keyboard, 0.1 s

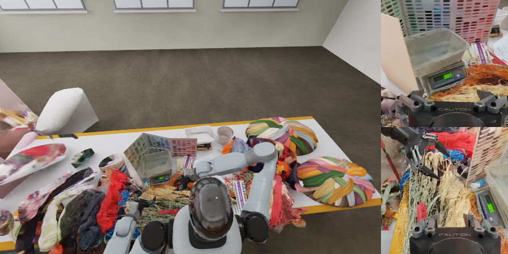R -104 1097 435, -64 77 -4, -9 -3 100, 48. L -282 1141 404, 17 59 79, 97 1 -22, 101. Camera 1340, 0 74 67, 100 0 0

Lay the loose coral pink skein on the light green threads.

esc
